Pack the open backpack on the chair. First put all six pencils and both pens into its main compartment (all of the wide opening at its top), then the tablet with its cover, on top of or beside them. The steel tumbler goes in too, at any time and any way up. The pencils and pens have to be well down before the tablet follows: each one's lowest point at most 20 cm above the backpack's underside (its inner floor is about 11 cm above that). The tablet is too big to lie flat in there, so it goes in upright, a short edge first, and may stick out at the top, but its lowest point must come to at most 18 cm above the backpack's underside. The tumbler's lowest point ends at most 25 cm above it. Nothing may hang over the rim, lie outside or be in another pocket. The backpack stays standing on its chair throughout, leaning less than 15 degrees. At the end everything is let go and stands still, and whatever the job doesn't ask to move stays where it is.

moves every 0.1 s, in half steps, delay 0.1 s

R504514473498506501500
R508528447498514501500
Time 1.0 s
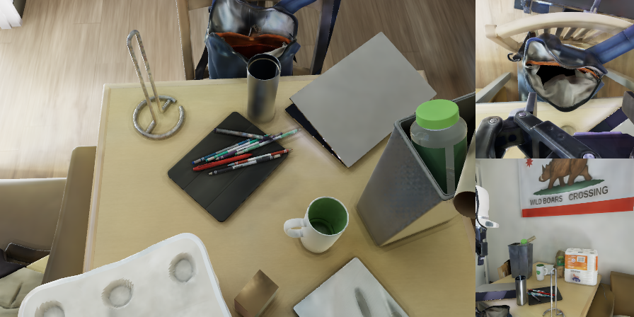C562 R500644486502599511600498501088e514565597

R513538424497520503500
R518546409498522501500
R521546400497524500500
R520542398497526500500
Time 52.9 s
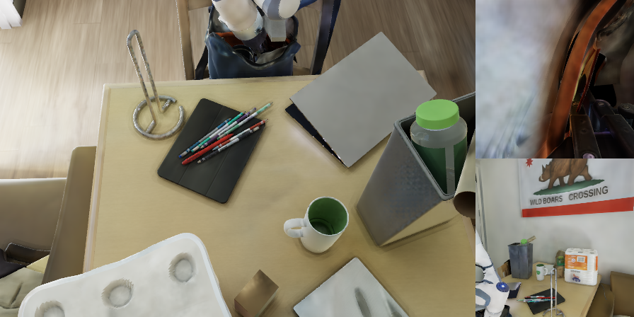C562 R521757476538591515501516401007e518593510

R500496500
R502496499
R502496499
R502496499
R500496500
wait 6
R500500500501500502514
R500500500501500502512
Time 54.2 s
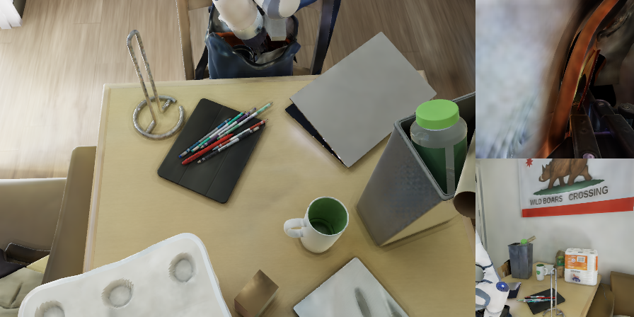C562 R521757476538591515501516401008e518593511

R500500500501500502511
hold
hold
hold
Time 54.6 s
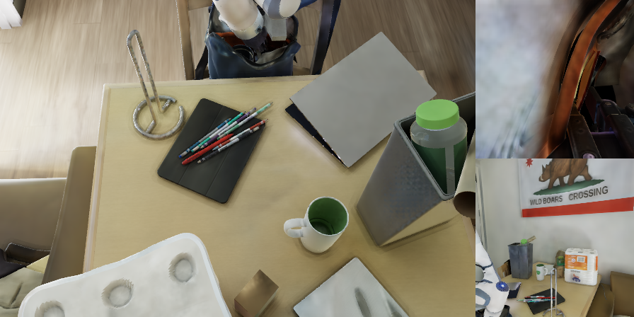C562 R521757476538591515501516401019e518593511

hold
hold
hold
hold
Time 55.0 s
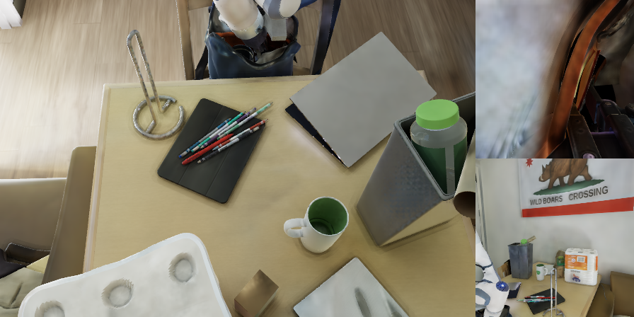C562 R521757476537592515501516401019e519593511

hold
R497454500
R495408497
R495366497
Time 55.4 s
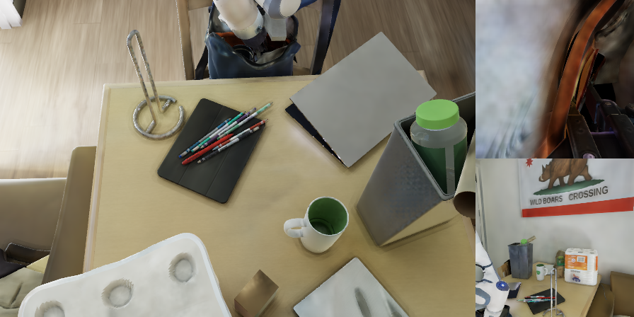C562 R520756476536592515500516401019e519591512

R499338498499498498500
R502340499496492501500
R503352500494486505500
R505378496489478512500
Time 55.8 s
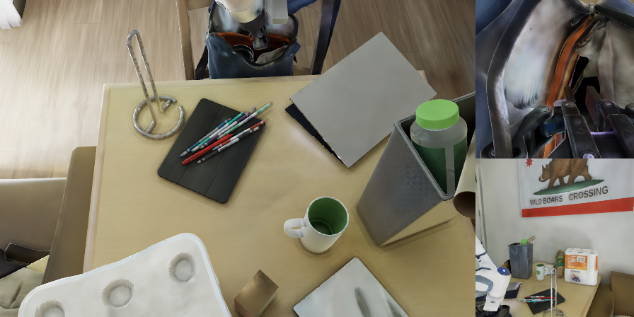C562 R518736472534593515502515401019e519579525

R504400489487470519500
R503418485485466523500
R498428476482462528500
R494434468480462529500
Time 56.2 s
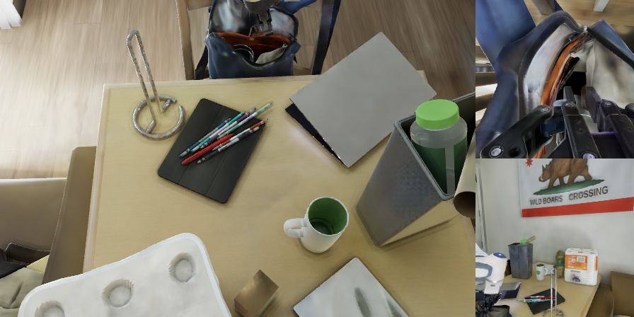C562 R519721469523597513516509402019e518570538

R493438464479462528500
R492446452480464527500
R488456442481466524500
R486474426482470522500
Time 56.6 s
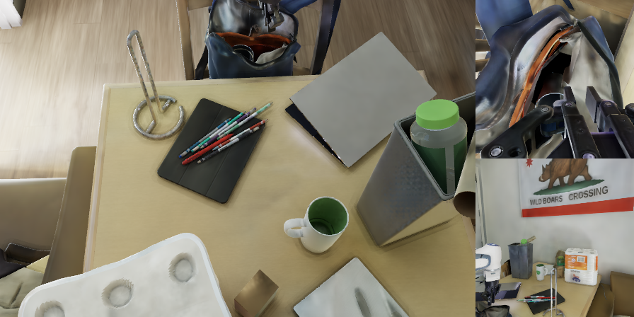C562 R518712464506600506534503406019e517567545

R484488409485472520500
R481506396490478519500
R479522387491482518500
R479532393494484515500
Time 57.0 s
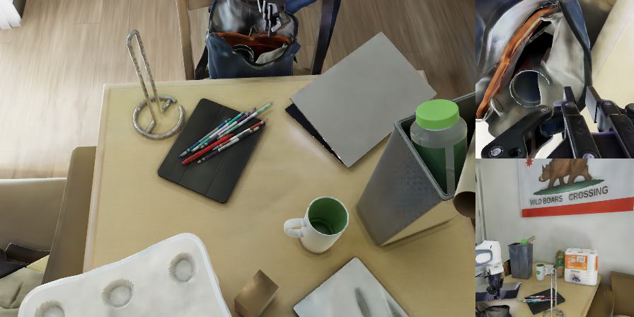C562 R518708453498600498545499411019e518568544

R478544391496484514500
R479550390497484513500
R478552386499484511500
R483546408499486508500
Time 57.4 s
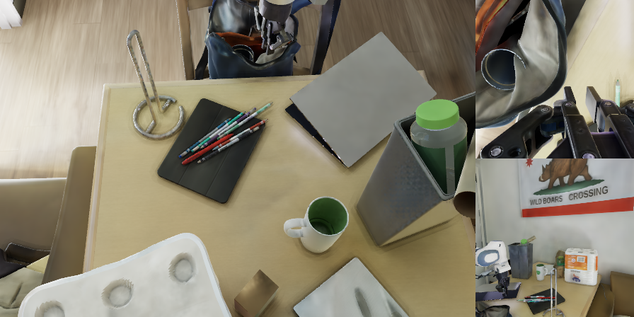C562 R516710442493600495548499412019e522571536

R482548406499486506500
R482548406499486506500
R482546403498486504500
R486546411500488503500
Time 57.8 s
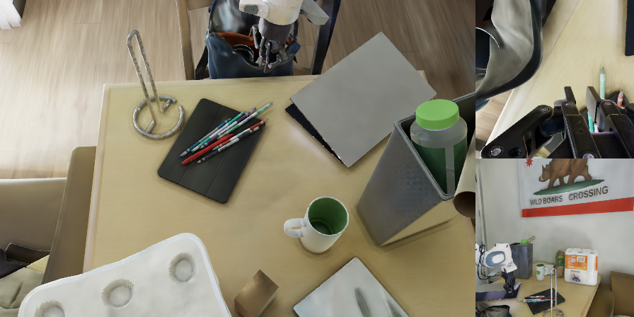C562 R514714431489599493551500414019e526578527

R489550424500486503500
R492550437500486503500
R493548448500486503500
R494544455500488500500
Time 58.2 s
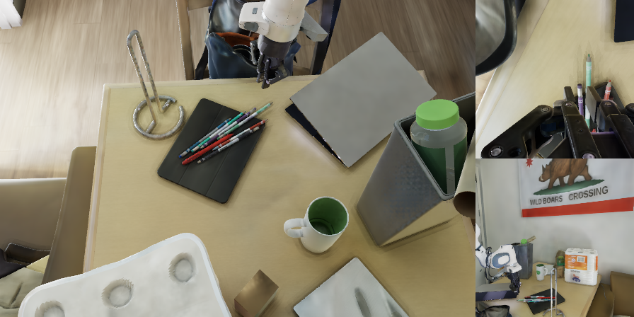C562 R512719421486599491554500416019e527584520

R494540461500488500500
R493536464500488500500
R495534465500488500500
R493534467500488500500
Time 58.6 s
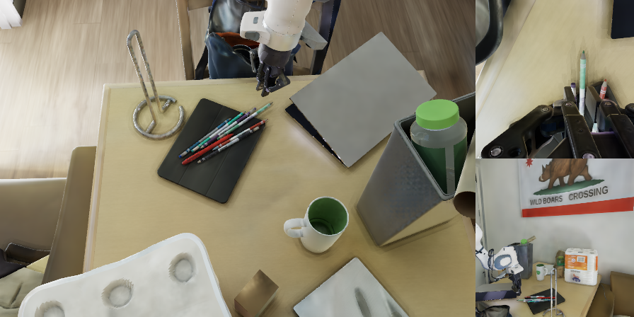C562 R512722418484598490556500417019e528587517

R494534468500488500500
R493532472500490500500
R494528477502490499500
R495524481502492499500
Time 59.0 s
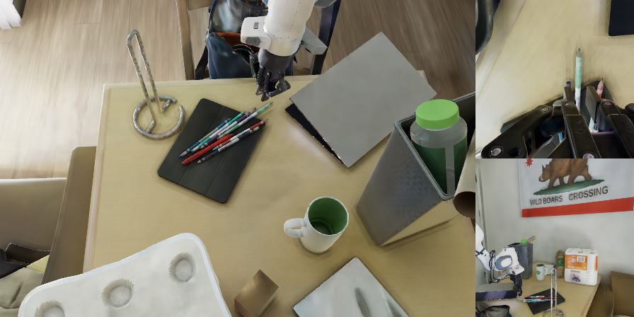C562 R512723415484598489557500418019e529589515

R496520483502492499500
R496520485502492499500
R496520485502492499500
R495518488502494499500
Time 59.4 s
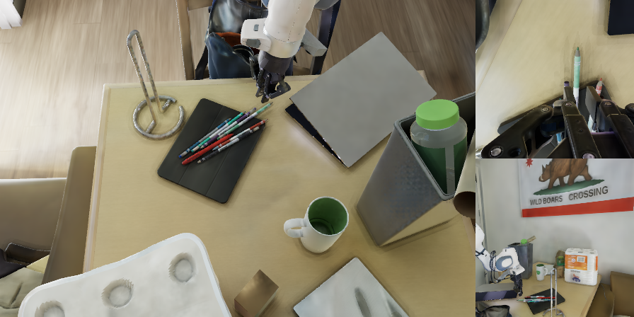C562 R512724414484598489558500418019e529590514

R495514491
R499508493
R503502497
R504498499
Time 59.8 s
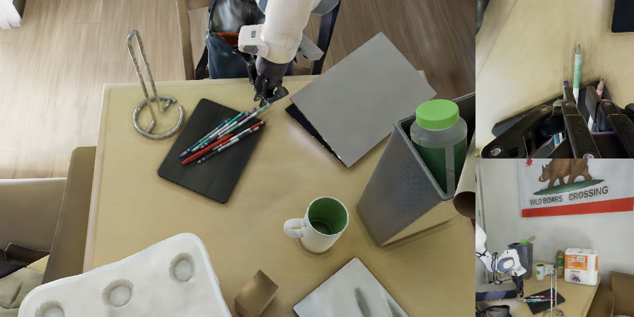C562 R511727413484598489560501420019e528592513

R504496502
R503496503
R501496504
R501496504
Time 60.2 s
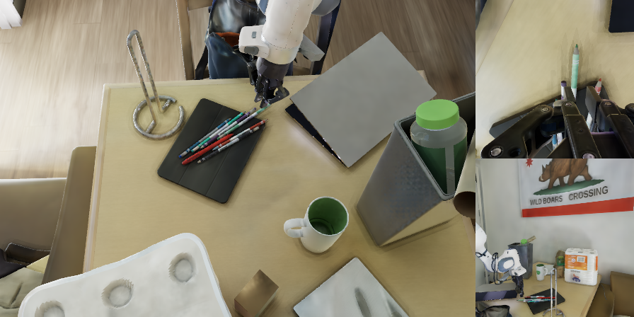C562 R511727413484598489560501420019e528592512

R501496504
R501496504
R501498504
R501496504
R513508513
R522516521
R523520522
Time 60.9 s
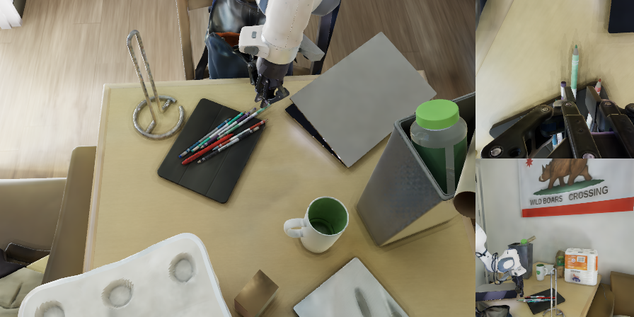C562 R512727413484598489560500420019e528592512

R520526517
R510530512
R504530507
R500530503
